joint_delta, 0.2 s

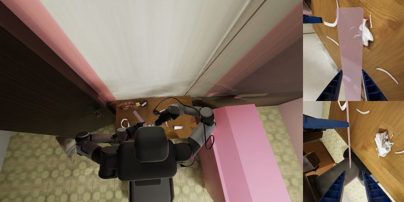R joints -78 -66 99 -107 46 -46 81, 207 -70 147, -40 58 -71, 41 -58 -71, 34. L joints -34 62 -78 -140 -179 -47 -50, 251 36 115, 41 -57 -71, -41 58 -70, 37. Camera 62 -34 1324, 32 -2 -95, -6 -100 0

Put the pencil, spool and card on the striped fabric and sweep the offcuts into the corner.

R498511507488510519514501 L536492526501499502531483
